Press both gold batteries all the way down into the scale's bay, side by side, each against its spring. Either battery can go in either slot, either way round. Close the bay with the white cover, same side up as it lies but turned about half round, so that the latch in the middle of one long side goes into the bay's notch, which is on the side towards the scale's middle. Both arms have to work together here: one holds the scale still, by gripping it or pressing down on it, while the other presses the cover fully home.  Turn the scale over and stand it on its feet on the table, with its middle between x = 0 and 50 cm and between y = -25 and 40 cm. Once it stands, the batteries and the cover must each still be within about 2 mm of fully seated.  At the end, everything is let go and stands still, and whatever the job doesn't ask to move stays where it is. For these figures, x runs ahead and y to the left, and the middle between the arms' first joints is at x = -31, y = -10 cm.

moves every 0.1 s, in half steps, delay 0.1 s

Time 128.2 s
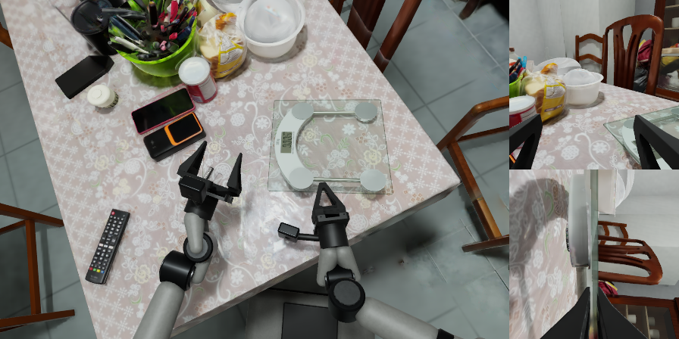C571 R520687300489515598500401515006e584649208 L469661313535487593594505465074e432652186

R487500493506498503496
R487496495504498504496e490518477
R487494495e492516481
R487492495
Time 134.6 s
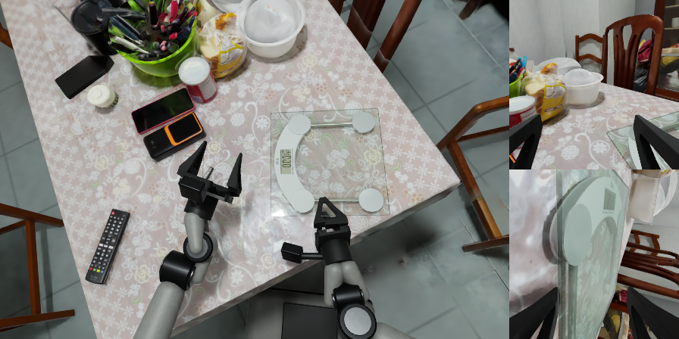C571 R520695289485537592493407536057e589650198 L469661313535487593594505465074e432652186

R498512502
R498510502
R498510500
R498512498
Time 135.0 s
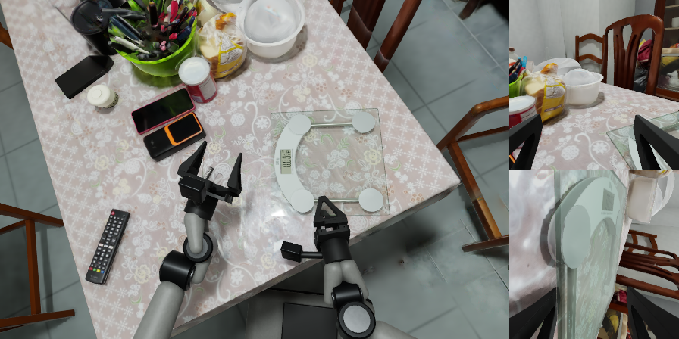C571 R520695290485535592493406535057e588650198 L469661313535487593594505465074e432652186

R498512498
R500512498
R500510498
R500510498
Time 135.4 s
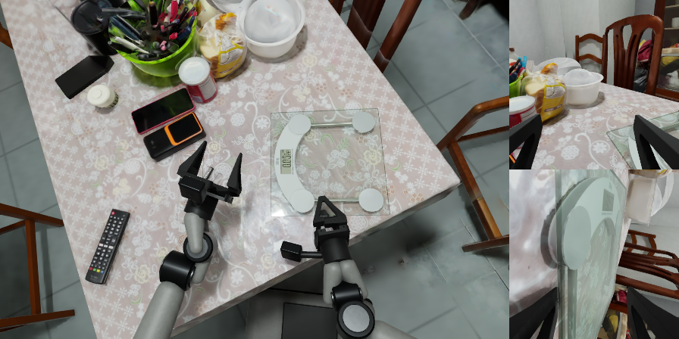C571 R519696290484535593493406534057e588651198 L469661313535487593594505465074e432652186

R500510498
R500510496
R500506498
hold
hold
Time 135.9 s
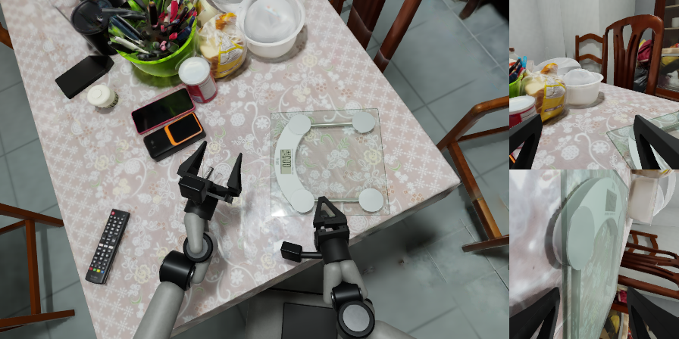C571 R519697290484535592494406535057e588651198 L469661313535487593594505465074e432652186

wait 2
R499500492
R500500484
R501502472
R499500464
R502504454
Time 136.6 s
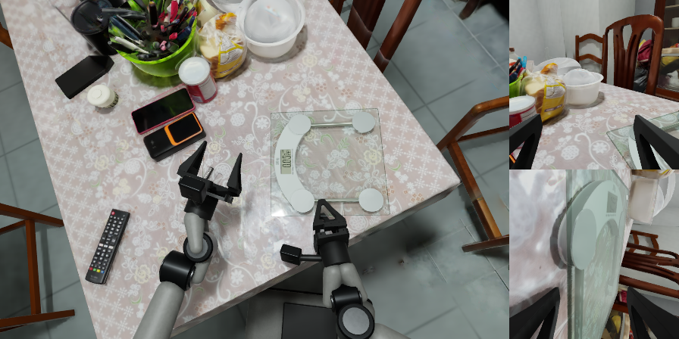C571 R519697288484536592495407535057e588651197 L469661313535487593594505465074e432652186

R503502451
R504492453
R502480456
R503456464
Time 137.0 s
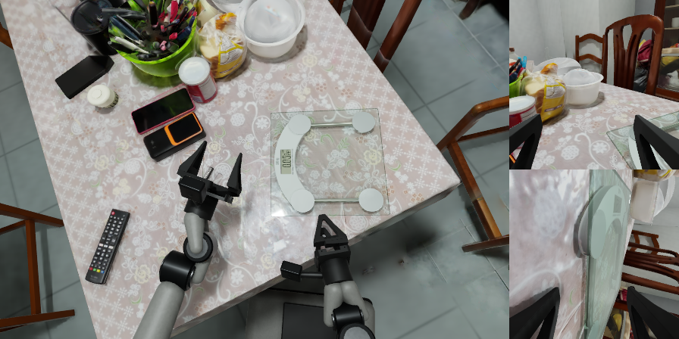C571 R519696279484536592495407535057e590650193 L469661313535487593594505465074e432652186

R505440469e527478491
R504424480e531470505
R507412489
R506444495
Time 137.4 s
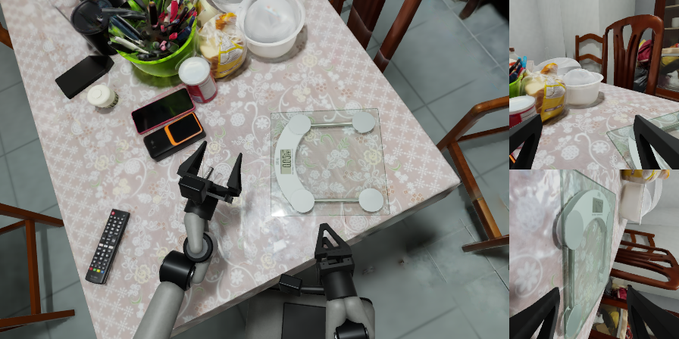C571 R518684273484536592495407536057e594647192 L469661313535487593594505465074e432652186

R508478501
R508504497
R508504497
R506504497
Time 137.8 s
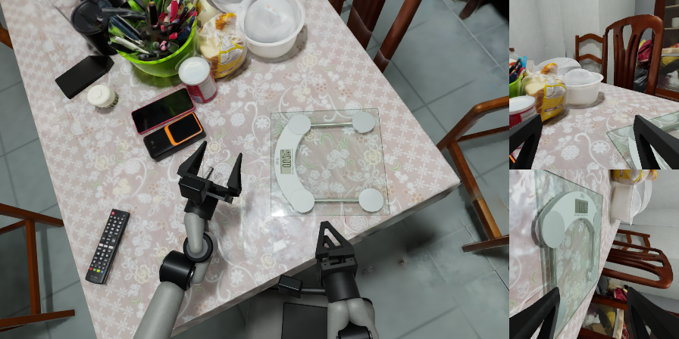C571 R518678274483535592495406534057e596644194 L469661313535487593594505465074e432652186

R506504499
R504502498
hold
hold
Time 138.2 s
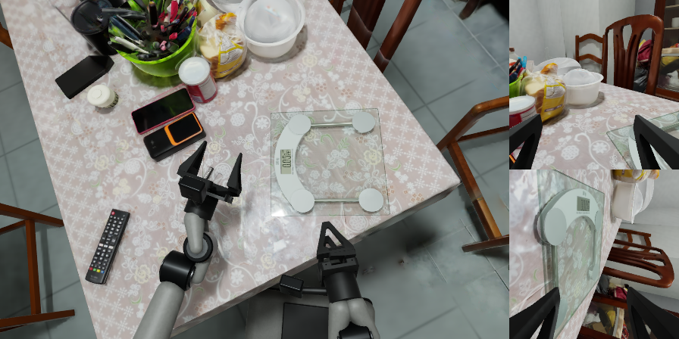C571 R519678273484535592495406535057e596644194 L469661313535487593594505465074e432652186

hold
hold
hold
hold
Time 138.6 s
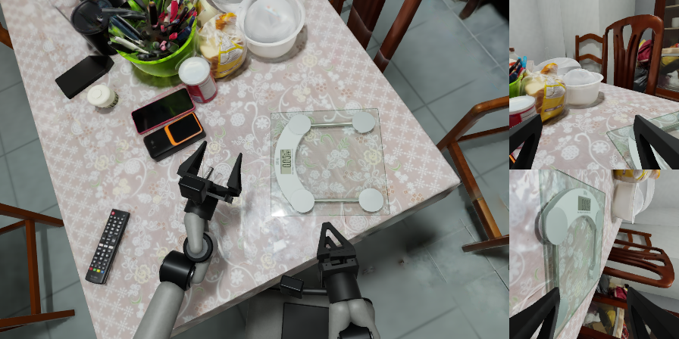C571 R519678273484536592494407535057e597644194 L469661313535487593594505465074e432652186

hold
hold
hold
hold
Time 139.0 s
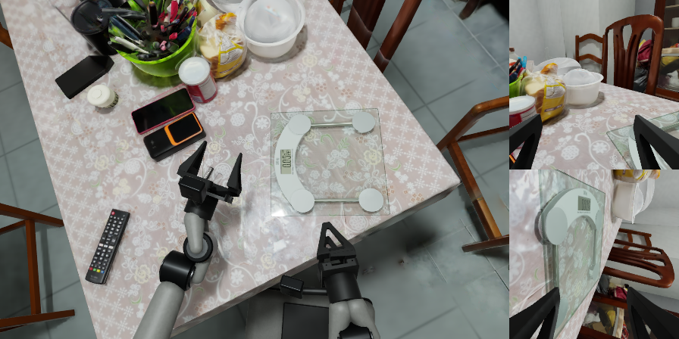C571 R519678273484536592494407535057e597644194 L469661313535487593594505465074e432652186

hold
hold
hold
hold
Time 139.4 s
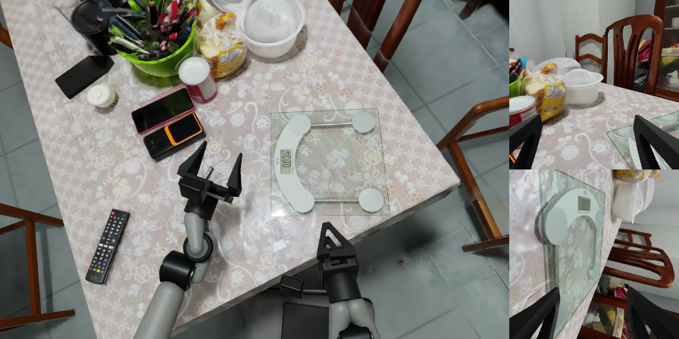C571 R519678273484536592494407535057e597644194 L469661313535487593594505465074e432652186

done
